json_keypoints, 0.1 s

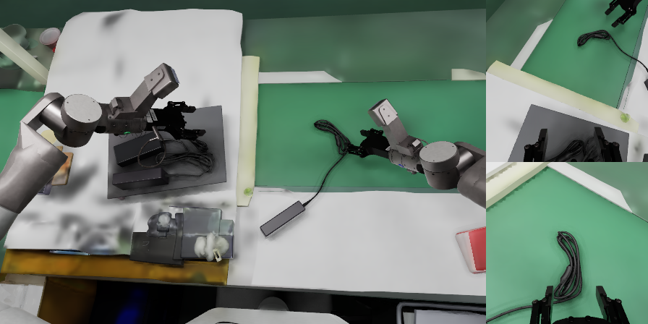R 514 -233 43, 55 45 -71, 63 -77 0, 56. L 483 192 220, 35 -62 -70, -90 -43 -6, 61. Camera 148 -1 832, 35 11 -93, 4 -99 -10
{"right": {"points": [448.2, -286.7, 127.3, 490.1, -203.6, 42.5, 538.2, -262.3, 42.7]}, "left": {"points": [441.3, 266.2, 304.4, 446.5, 174.4, 217.3, 519.1, 209.1, 222.4]}}

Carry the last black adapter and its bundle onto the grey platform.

{"right": {"points": [448.2, -286.8, 127.1, 489.8, -203.3, 42.4, 538.6, -262.8, 42.6]}, "left": {"points": [436.4, 212.9, 289.0, 443.1, 118.5, 205.3, 514.0, 154.1, 208.5]}}
